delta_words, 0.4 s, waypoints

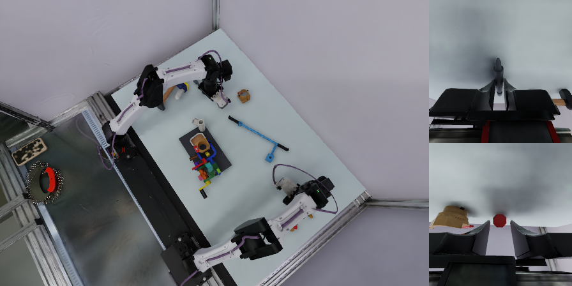R 384 926 -44, 18 97 -17, 69 0 72, 51. L -45 939 522, -1 100 0, -73 0 -68, 18. Camera 955, 0 97 26, 100 0 0

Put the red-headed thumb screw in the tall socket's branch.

R right 2 down 11 near 3 tipaway 0 open 1 L tipaway 0 close 13
